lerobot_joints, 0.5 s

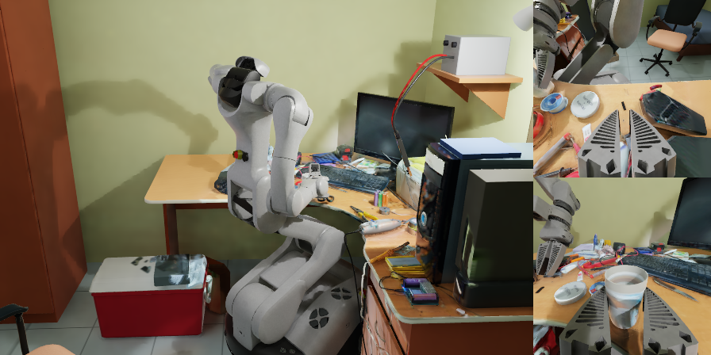R joints -110 -13 -22 -117 -8 -17 30, 151 121 52, 55 76 -34, 81 -59 0, 78. L joints -14 68 155 -66 -27 -66 -59, -5 354 47, -39 -50 -77, -79 62 -1, 22. Base. Camera -1289 -1385 848, 58 74 -34, 78 -62 0
{"right_j1.pos": -109.7, "right_j2.pos": -13.1, "right_j3.pos": -21.9, "right_j4.pos": -117.2, "right_j5.pos": -8.1, "right_j6.pos": -16.6, "right_j7.pos": 30.1, "right_grip.pos": 65, "left_j1.pos": -14.4, "left_j2.pos": 67.9, "left_j3.pos": 154.8, "left_j4.pos": -66.3, "left_j5.pos": -27.0, "left_j6.pos": -65.7, "left_j7.pos": -58.9, "left_grip.pos": 19, "forward.pos": 0.0, "left.pos": 0.0, "turn_left.pos": 0.0}

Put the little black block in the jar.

{"right_j1.pos": -109.7, "right_j2.pos": -13.1, "right_j3.pos": -21.9, "right_j4.pos": -117.2, "right_j5.pos": -8.1, "right_j6.pos": -16.6, "right_j7.pos": 30.1, "right_grip.pos": 31, "left_j1.pos": -13.5, "left_j2.pos": 67.6, "left_j3.pos": 154.5, "left_j4.pos": -66.6, "left_j5.pos": -25.7, "left_j6.pos": -65.9, "left_j7.pos": -57.9, "left_grip.pos": 23, "forward.pos": 0.0, "left.pos": 0.0, "turn_left.pos": 0.0}
